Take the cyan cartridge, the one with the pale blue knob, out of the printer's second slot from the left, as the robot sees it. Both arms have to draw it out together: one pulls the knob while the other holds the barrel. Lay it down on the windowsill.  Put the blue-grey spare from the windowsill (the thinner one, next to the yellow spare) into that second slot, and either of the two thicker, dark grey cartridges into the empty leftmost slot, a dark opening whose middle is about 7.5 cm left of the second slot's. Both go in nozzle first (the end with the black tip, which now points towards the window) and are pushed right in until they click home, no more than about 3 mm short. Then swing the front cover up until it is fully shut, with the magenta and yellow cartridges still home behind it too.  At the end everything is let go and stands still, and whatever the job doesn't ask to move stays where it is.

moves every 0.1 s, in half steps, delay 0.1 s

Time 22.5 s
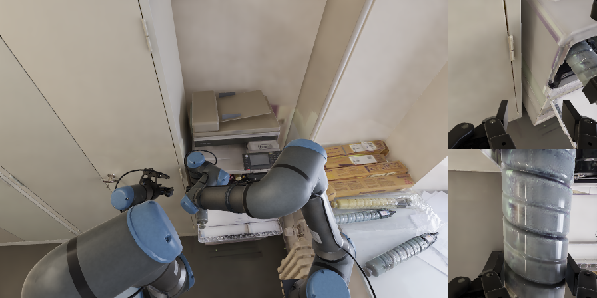C546 R471747395500600500599500510059 L431715391521574563595500468058

R498502525
R498502533
R498502533
R498502533
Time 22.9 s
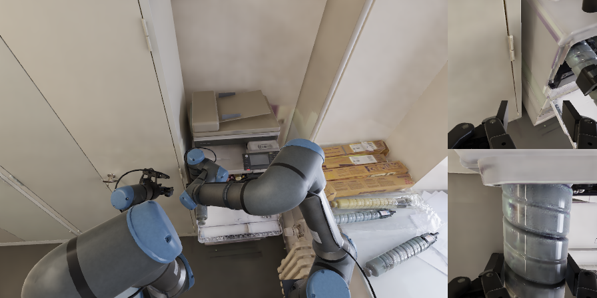C546 R470747400500600500599500510059 L431715391521574563595500468058

R498502532
R499502529
R499502527
R500502516
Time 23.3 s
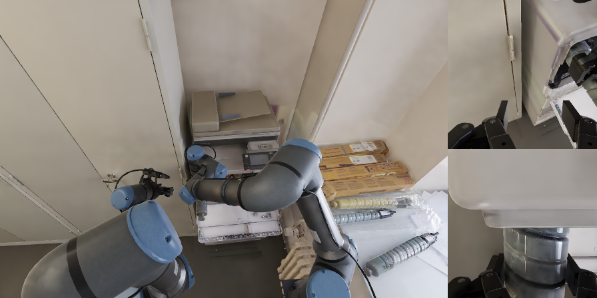C546 R470747406500600500599500510059 L431715391521574563595500468058

R500500506
hold
R502500500500500502521
R502500500500500502521
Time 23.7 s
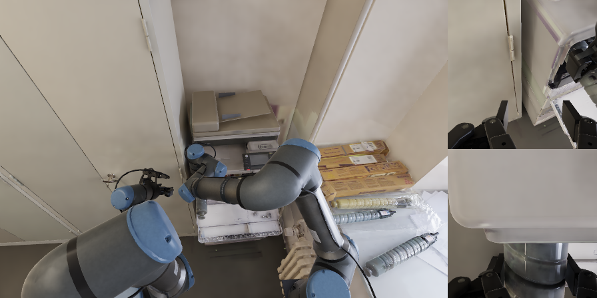C546 R470748407500600500599500510062 L431715391521574563595500468058

R502500500500500500521
R500498502500500500514
hold
hold
